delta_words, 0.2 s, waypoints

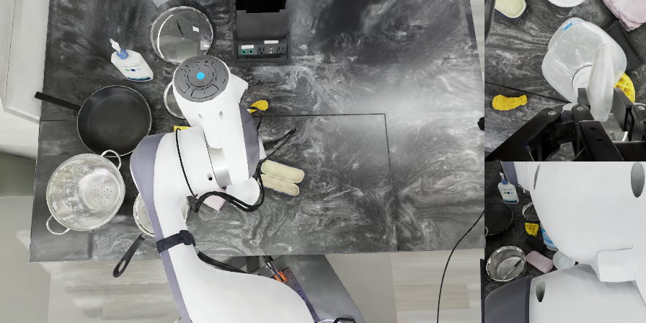R -59 654 149, -2 100 0, -95 -2 -30, 23. Camera 957, 0 99 13, 100 0 0

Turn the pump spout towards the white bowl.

R left 3 down 1 ccw 11 tipright 1 open 11
